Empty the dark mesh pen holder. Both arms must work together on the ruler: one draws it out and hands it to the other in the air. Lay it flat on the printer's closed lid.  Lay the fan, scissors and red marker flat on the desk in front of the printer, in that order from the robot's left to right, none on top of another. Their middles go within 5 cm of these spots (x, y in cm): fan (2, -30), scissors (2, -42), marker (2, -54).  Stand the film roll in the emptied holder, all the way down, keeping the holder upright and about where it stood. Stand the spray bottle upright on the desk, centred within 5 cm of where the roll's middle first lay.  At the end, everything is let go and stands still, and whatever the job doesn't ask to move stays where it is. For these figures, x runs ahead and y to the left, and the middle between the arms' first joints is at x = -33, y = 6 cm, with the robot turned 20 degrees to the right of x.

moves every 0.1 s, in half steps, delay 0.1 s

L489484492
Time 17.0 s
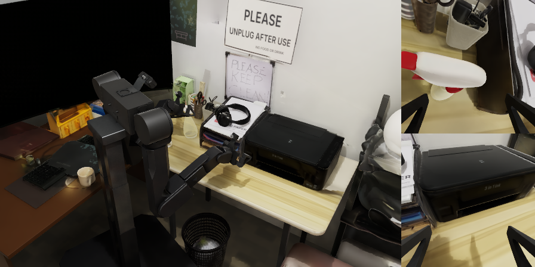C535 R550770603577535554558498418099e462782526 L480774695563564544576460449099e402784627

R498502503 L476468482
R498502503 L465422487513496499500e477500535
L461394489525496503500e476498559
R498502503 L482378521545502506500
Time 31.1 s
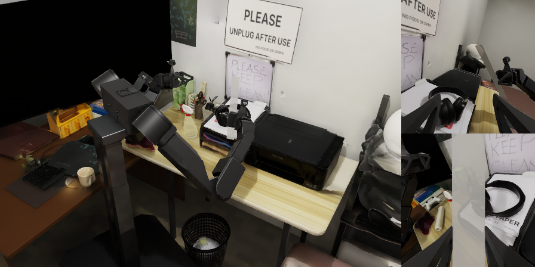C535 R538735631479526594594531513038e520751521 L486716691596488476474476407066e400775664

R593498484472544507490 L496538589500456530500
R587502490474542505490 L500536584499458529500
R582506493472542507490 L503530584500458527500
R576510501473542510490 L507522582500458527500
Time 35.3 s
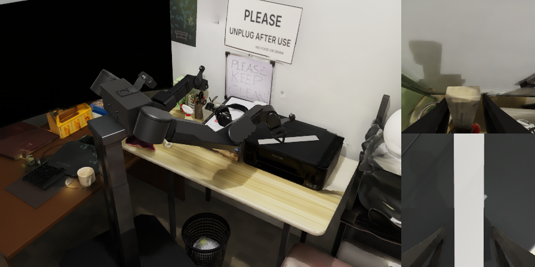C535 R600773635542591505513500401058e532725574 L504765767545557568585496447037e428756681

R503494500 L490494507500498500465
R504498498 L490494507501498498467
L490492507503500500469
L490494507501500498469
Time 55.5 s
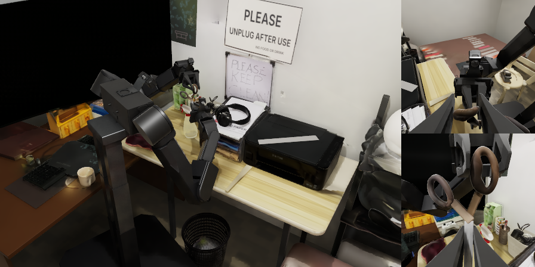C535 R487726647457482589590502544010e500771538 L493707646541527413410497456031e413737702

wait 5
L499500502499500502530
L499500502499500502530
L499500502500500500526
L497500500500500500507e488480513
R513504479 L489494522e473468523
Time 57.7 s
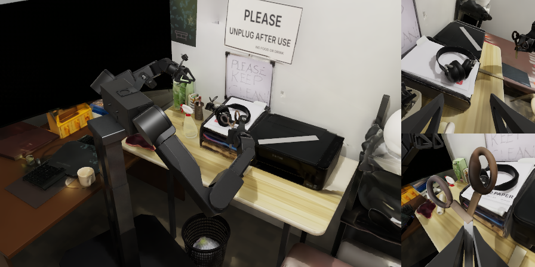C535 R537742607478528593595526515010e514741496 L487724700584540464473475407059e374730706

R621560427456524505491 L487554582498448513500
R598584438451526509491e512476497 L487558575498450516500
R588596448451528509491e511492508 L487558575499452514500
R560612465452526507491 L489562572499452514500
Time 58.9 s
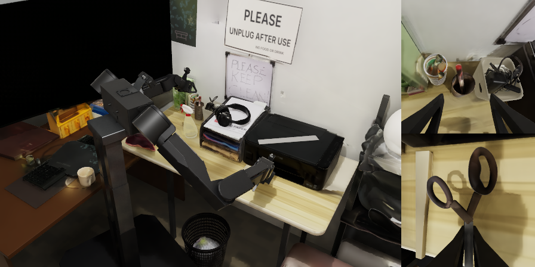C535 R569800587500590544585523452010e521741506 L486762746561565545573476435059e385743700

R501512506 L518550536501494506500
R499506502 L509520522
R498506503 L505506511
R499506502 L505498504
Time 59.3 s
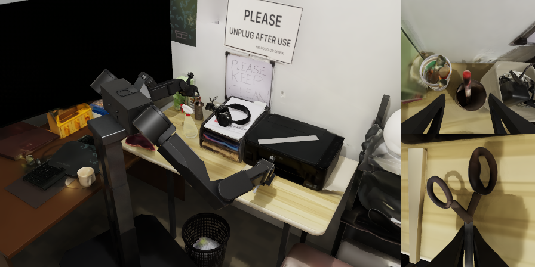C535 R569803587501590543585522452010e520742507 L490774753556568547577478440055e393745699

R498506503 L506496502
R498504503 L506496502
R496504502 L506496502
L504496501
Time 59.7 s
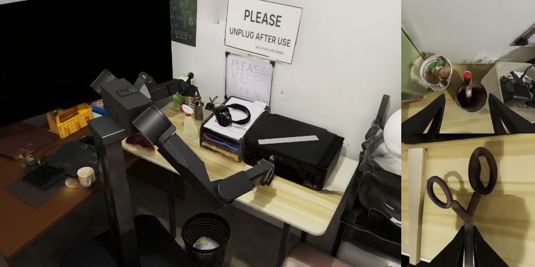C535 R569803587500590543585523452010e520743508 L490774754556567548577478440055e393745700

hold
hold
hold
R502512501 L508512509498498499495
R500524500 L517524515495496496495
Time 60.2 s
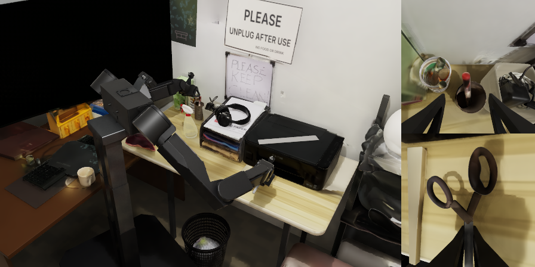C535 R569804587501590543585522452010e520743508 L491773754557567548577479439054e394745699

R498536499 L526540522492494497487
R498538499 L529548529494494498490
R495528496 L523542527494494498490
R495516496 L516536522494496501500
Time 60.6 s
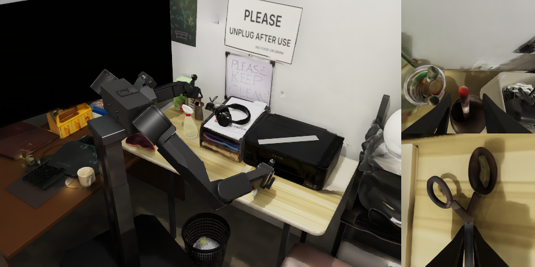C535 R570808587501590544585522452010e520744509 L496778758558566549577477441040e400745699

R498506499500500500521 L505524511496498502490
R498506499500500500521 L498512503497498500493
R496506499499500502517 L497504498498498499489
R496506499 L498502496498500499492
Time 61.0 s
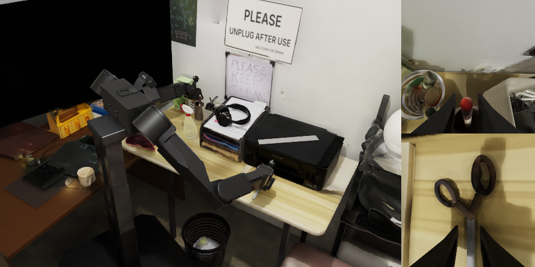C535 R570810587501590544584523451027e520745510 L498782761556566549578476442028e405745699

R496504499 L496502495497500498486
R496504499 L496502495497500500490
R496504499 L497500498498500499485
R496504499 L496500499498500499487
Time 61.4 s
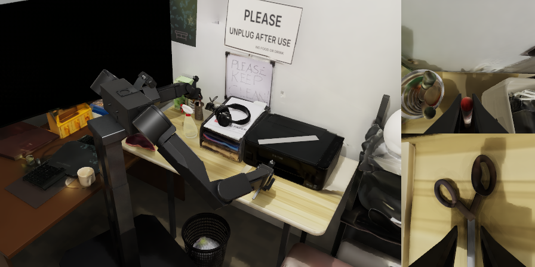C535 R570810587501590544584523451029e520745510 L498782760556567549578476443013e405745699

L496502499498500499487
L496502499500500500488
L496504499
L496504499
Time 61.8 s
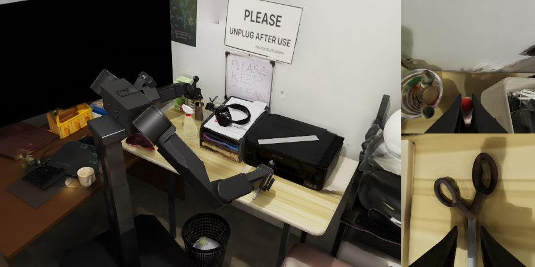C535 R569810587501590544584523452029e520745510 L498782760557567548578475442013e405745699

L496502502
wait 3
R501486498 L500478507504500501490
R500472497 L499454514510500500490
R497436500504498498500 L505414526510500497490
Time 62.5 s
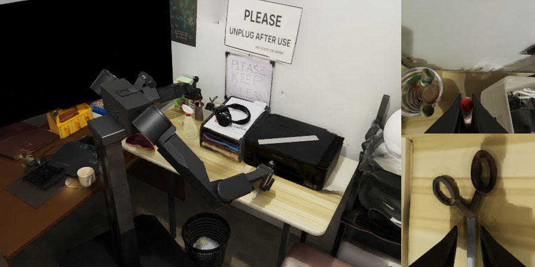C535 R569810587500590543584523451029e520745509 L498782759557567548578475442013e404744699

R494406505506494495500 L500384547508500499490
R495382504514490491500 L501352566510498497490
R488378509520488490500 L501346566510498497490
R471386519525484489508 L499350549508502496490
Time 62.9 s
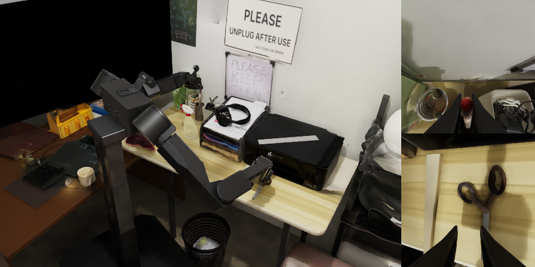C535 R566796589498588548585527455029e519742505 L499763766557566549578476442013e405737703

R460390528533480489508 L493356540508506496490
R458392526533478489509 L480378480510520490490
R462392524530480490505 L476392421511532481490e428520497
R460392528531480488507e492496484 L474416379513542479490e417544484
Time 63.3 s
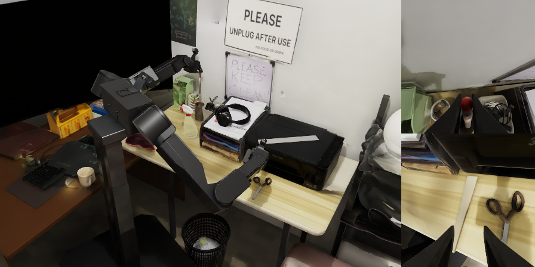C535 R557777595493576565591531473039e517740499 L498739766565562545570475433013e401729708

R457394528531478488505e491500488 L476428373513542479490
R448400534536478492506 L472416375515540479490
R444404539537476490500 L470410379514540478490
R438414541537476490505 L476424371514542478490
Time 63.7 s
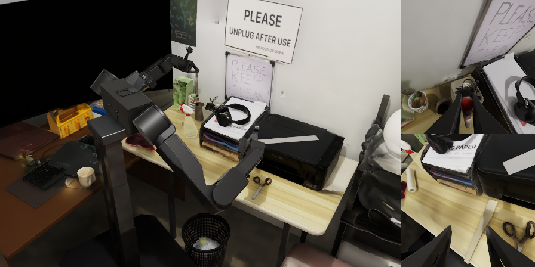C535 R549759601487560579595530493046e516740498 L494726740583549525543471415013e387736705

R433422547539476491500 L479436370514542478490
R426430547539474491500 L482450365514544478490e474530478
R427436546539474491500 L486454368514544478490e487534478
R427442546538476493500 L495464362509546477490
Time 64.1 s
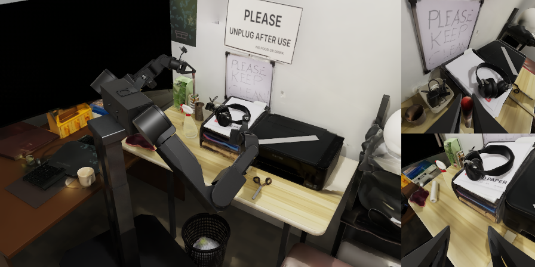C535 R537746610476539589596524516049e515744502 L490716713594535500510474404013e380740701

R426448547538476493500 L502474355509548477490
R424454549539476491500 L506488353508548476490
R426458547539476491500 L509494353509548477490
R426464547539478491500 L513502351508550479490
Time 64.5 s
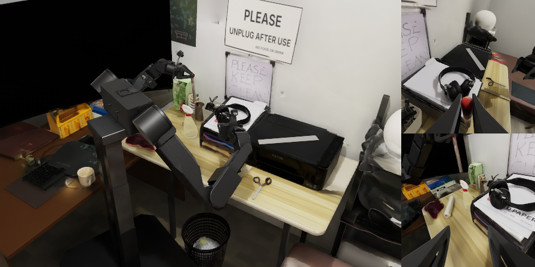C535 R524739619463519591593515535049e513752509 L489711689594523475478482404013e380745698

R431468546538480493500 L514500349507550478490e562544473
R442472542532482494500 L513502361504546481490e569542471
R457480535526486495500 L513498368504544481490
R477482525520490497500 L508498404506532485490
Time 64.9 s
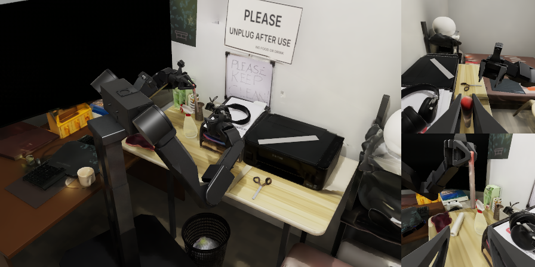C535 R506734629447497585585498553049e508763524 L491712657580511441441494419013e391753693

R489484519514494498500 L509492437505520489490
R501492508505500496500 L507492473505508494490
R505492504 L508492489
R507492500 L507492498
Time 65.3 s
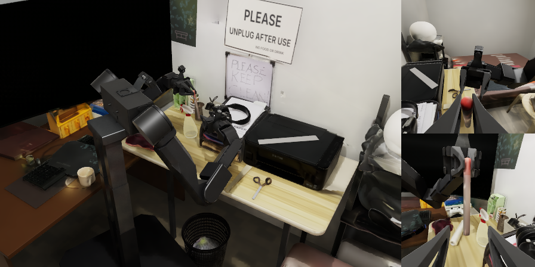C535 R503733632443491582582494556049e507766530 L491712646572508431431499427013e397755691

R506492499 L506492499
R506492499 L506492499
R504492498 L506492499
R504494498 L504494498
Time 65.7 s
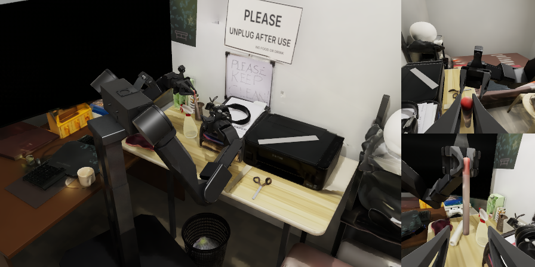C535 R503733632444491582583494556049e507766530 L492712646572508432431500427013e397755691

R501496498
hold
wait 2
R488500513503500500500
R474502528505500504500
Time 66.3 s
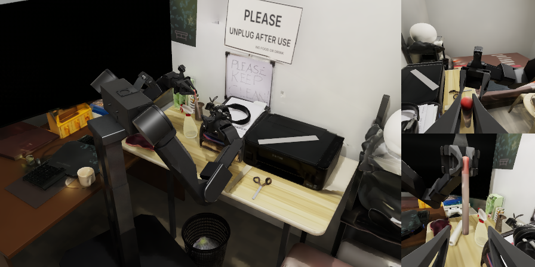C535 R504733632444492583583493555049e506766531 L492711646572508431431501427013e398755691

R450498548508496509492
R439500559508496509492
R447498548507496508489
R458496536504496505494
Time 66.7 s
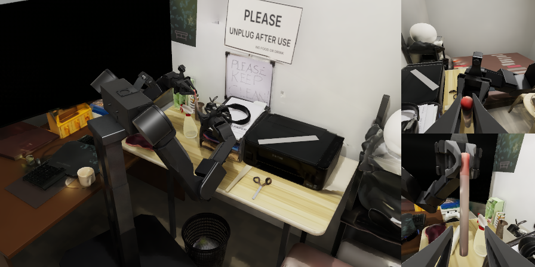C535 R497732641445487582583492555039e501770540 L492711646572508431431501427013e398755691

R480502517500498503490
R486500505500498503493
R492502501499498502489
R493502500499498502492
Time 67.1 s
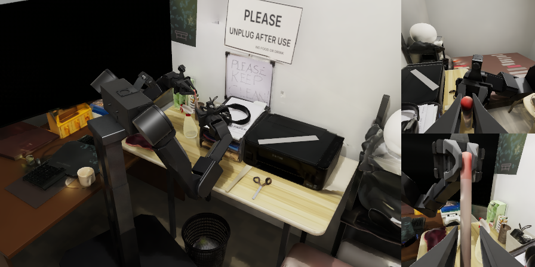C535 R494732645445485582583493555026e499772544 L492711646572508431431501427013e398755691

R492502497500498503486
R494502498500498503490
R497502498499500502485
R497502498499500502487
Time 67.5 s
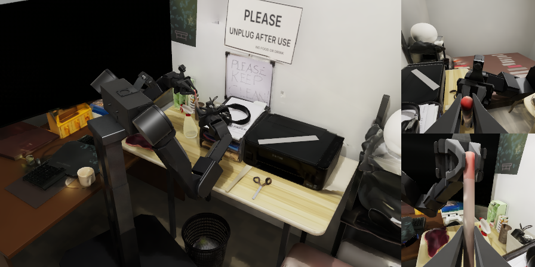C535 R494732645444485582583493555013e499772544 L492711646573508432431501427013e398755691

R497502498500500500488
R497502498500498500488
R498502499500498500488
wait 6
L500500500500500500530
L500500503500500500530
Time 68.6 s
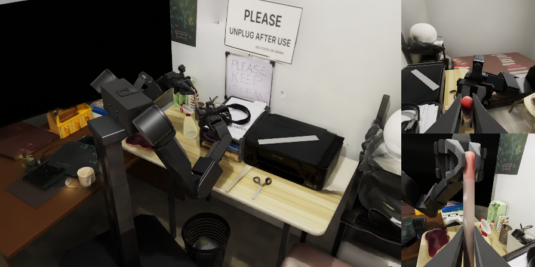C535 R494732645444485582583493555012e499772544 L492711646572508432431501427013e398755691

L499500502500500500524
R507498500 L500500503499500502506
R521502481 L484500518
R533506462499504502490 L469498532
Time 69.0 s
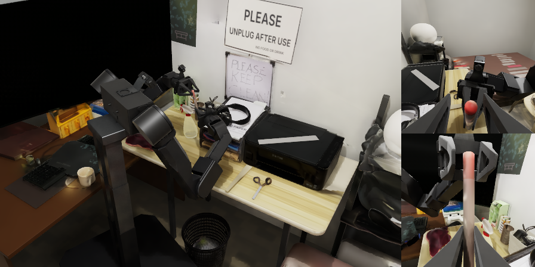C535 R492732644443485580582492557012e499771542 L492711645572508431430501428041e397754692

R573520435487512501490 L446520560516502509500
R601528413478518499490 L427540583529502519500
R619530409471522496490 L438558588539500528500
R618524413470524497490 L449564572544504532500
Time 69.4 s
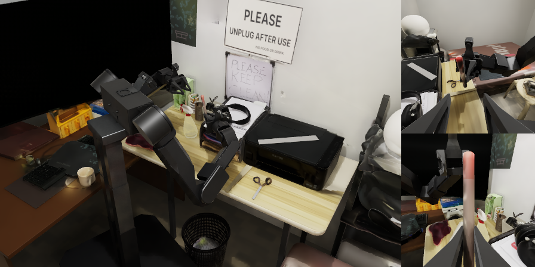C535 R506734631448491585585498552012e505766529 L480715654567521428426505433042e386747698

R619528416468524496490 L455562561545508530500
R620526414470524497490 L455556561543508529500
R626528414468526499490 L453564560542508531500
R626524414468526499490 L453568557545508530500
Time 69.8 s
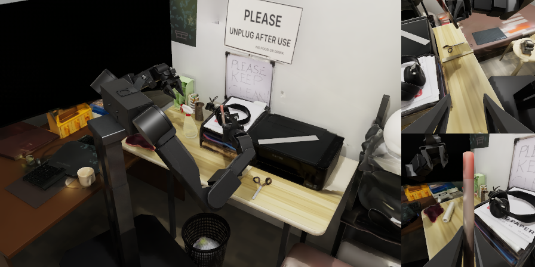C535 R528739615461510592592507539012e512753510 L470729665553556436420509441042e377733705

R628522413470526497490 L455574551545508530500e477426525
R628518413470526497490 L455580551545508530500e482430521
R627522412468526499490 L452594552546508532500
R625524411468524499490 L458604544545508530500
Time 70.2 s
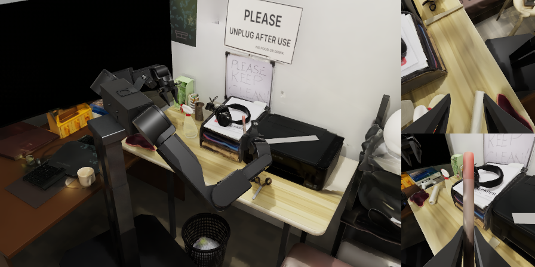C535 R551744598476530592597513521012e516740498 L461745674534583456413510451042e375722709

R622538416464528501490 L457612531541510532500e508488506
R620552417460534500490 L455624527539510531500e514494505
R602578426456536500490 L458622524537512530509
R590592435453536500490 L465618524535508526509
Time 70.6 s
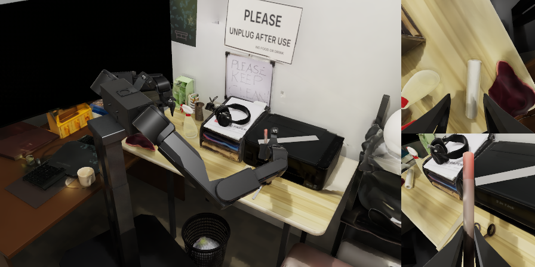C535 R573753583493553585599515498012e520731495 L453769681513598485408506461043e377722709

R567606450453534500490 L475620511522506521530
R558608465456536500490 L480618493507504515526e521538488
R539616477457532501490 L489586502504498508529e515514496
R528628489458530504490 L487554508502500507517
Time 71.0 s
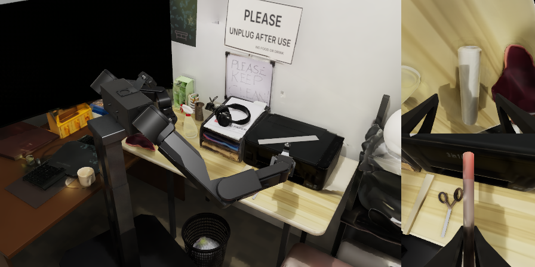C535 R589774571515579559594507467012e521731497 L449792683501600500406501465077e380729707

R520628497468522504490 L500524510502500501509
R516622499478516503490 L499510502
R510592500488510503490 L499504502
R502566501496504502490 L498502503e504482508
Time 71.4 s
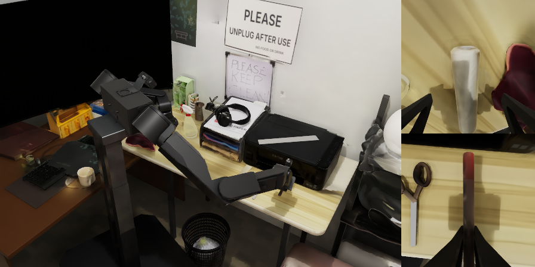C535 R593798568521590538588500452012e522737505 L448796684500600500406500466089e381729707

R503530500 Le504482508
R502510501 L495498514
R500502507 L500496507
R500502507 L501498506
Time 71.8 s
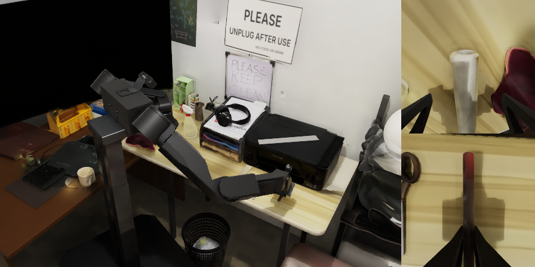C535 R593804567521590537587500451012e523739507 L449797682500600499406499466089e382729708

R500502507
R501500506 L498500503
R502500504 L499498504
L499498504
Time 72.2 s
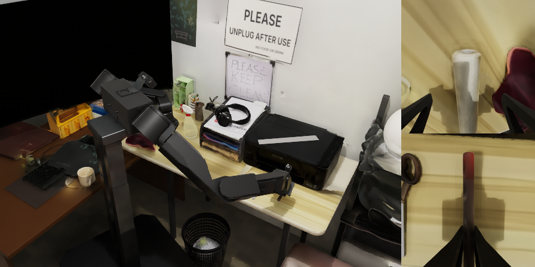C535 R593804568521590537587499451012e523739507 L449797683500600499406500465089e382728708

hold
hold
hold
hold
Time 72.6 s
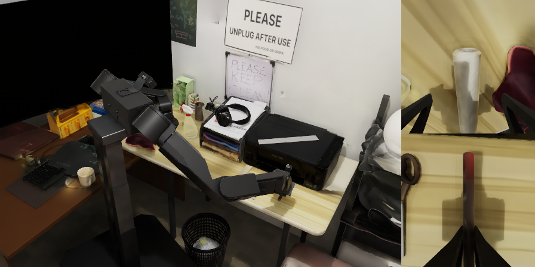C535 R593804568521590537587499451012e523739508 L449796683500600500406500465089e382728708

hold
R500512500 L500518500500498500494
R500526500 L500534500500498500494
R497536500 L498558493498496503484
R496538499 L494578488496496505488
R500522497 L501568478493498502489
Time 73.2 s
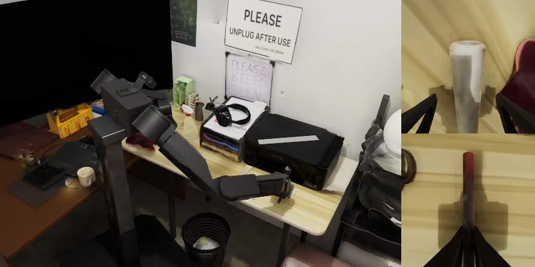C535 R593809569522590537587499451012e523740509 L448803687500600503407501464074e381730707

R501508496 L504550478493498500495
R502500497500502500521 L504526488496498499490
R501500498500500500521 L502514487497498500493
R501500498500500500518 L507506483496500499489
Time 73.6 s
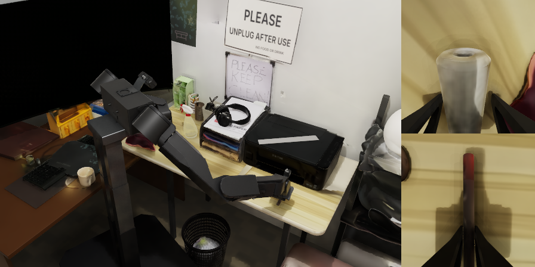C535 R593811569521590537587500451015e523740511 L447811686499600502407500463062e382734705

L506504482496502499492
L506504482496502499486
L506504482496500499490
L506504482496500499460
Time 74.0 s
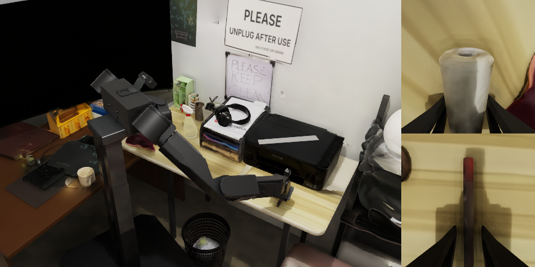C535 R593811569521590537587500451032e523740511 L447811686499600502407500463045e382734705

L506504482496502499460
L506504482496502499460
L503504485497500500460
L503504490
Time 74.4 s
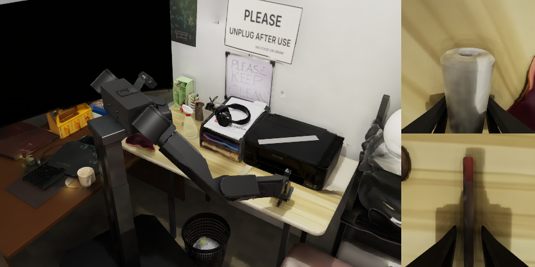C535 R593811569521590537587500451032e523740511 L448811685500600502407501463044e382735705

L500504490
L499504492
L498502493
L498502496
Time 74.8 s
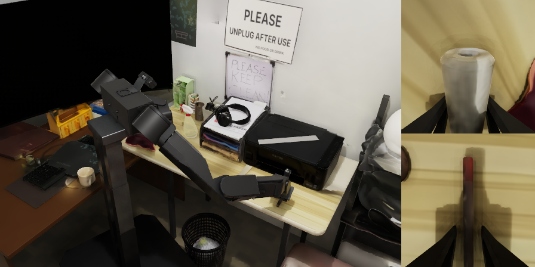C535 R593811569521590537587500451032e523740511 L448811685500600502407501463044e383735705

hold
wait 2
R500476497 L498478499
R496452495 L497454500
R488402503510502493509 L498408516502500497490
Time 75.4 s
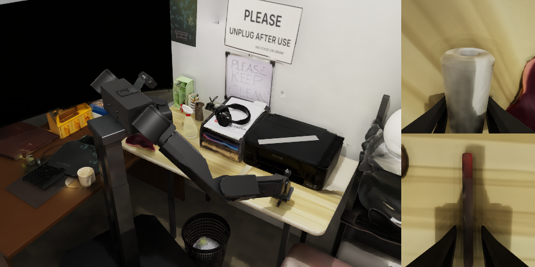C535 R593811568520591535587500451032e523740511 L448810683499600499407499462044e383735705

R484364491515506486508 L500370530503498492490
R471356489522508477519 L505354568507488478490
R463360503530510473515 L507356575501478468490
R453398513524504481514 L504372580494468464490
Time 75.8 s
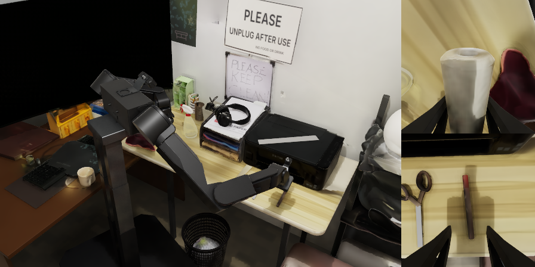C535 R590788566532584543581499442049e517738497 L448789684506600493409502458044e376724708

R465426511516500485507e464502461 L510382587494466458490
R481454509510498490500e480504480 L506392589494464458490
R489478502505498496500 L500402584491462461490
R493490502 L501410583490462463490
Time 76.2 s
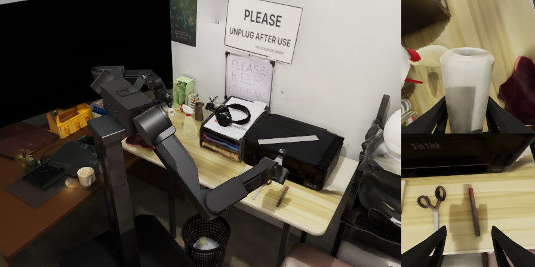C535 R586777567540577550580498440058e510738489 L452767696537592486426521436044e361711708

R492494501 L508412583490462463490
R493494502 L514426585490462463490
R493494502 L520436584490462463490
R494494501 L524448582488462466490
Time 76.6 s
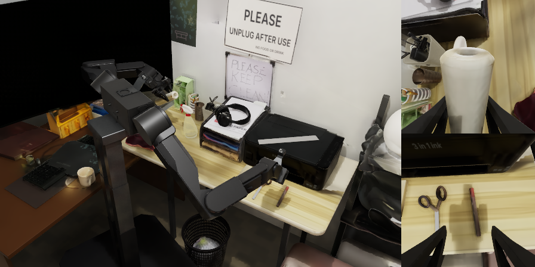C535 R585777568540577550580498440058e510738489 L457752709565575489452530418044e352704705

R498494499 L531452580487462463490
R500496497 L538458580488462462490
R502496497 L543468574486464462490
L553474566484466461490
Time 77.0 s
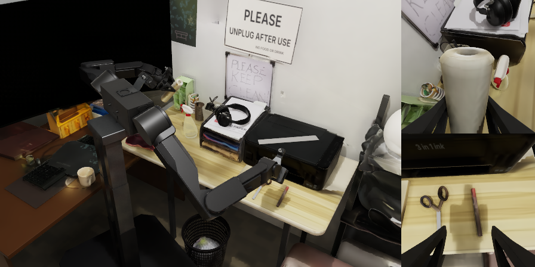C535 R585776568539576551580498440058e510738489 L464744723584554502484528405044e351706704

L558482563484466461490
L560480564484466458490e541590495
L559478565484466458490e552596491
L568484573484464458490
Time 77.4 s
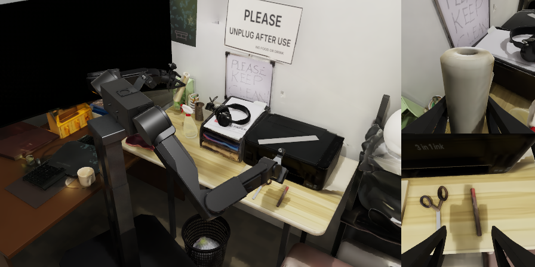C535 R585776568539576551580498440058e510738489 L477742735594529518514515402044e358720704

L575488577485464459490
L586494576489472467490
L591498572495480476490
L568502563498488489490
